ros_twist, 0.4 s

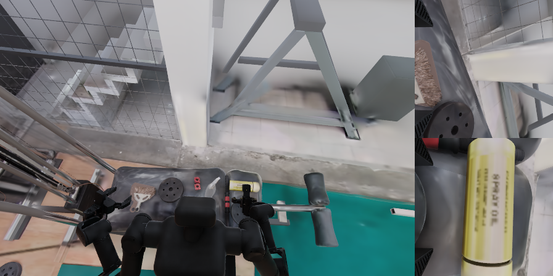R 327 -296 -17, 45 1 -89, 4 -100 0, 108. L 266 454 189, 75 -30 -59, -38 -92 -1, 108. Camera -102 -47 1400, 55 2 -84, 6 -100 2

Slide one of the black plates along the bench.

right_twist: {linear: {x: -0.070, y: -0.004, z: -0.007}, angular: {x: 0.00, y: 0.05, z: 0.00}}
right_gripper: {position: 0.108}
left_twist: {linear: {x: 0.000, y: 0.000, z: 0.000}, angular: {x: 0.00, y: 0.00, z: 0.00}}
left_gripper: {position: 0.108}
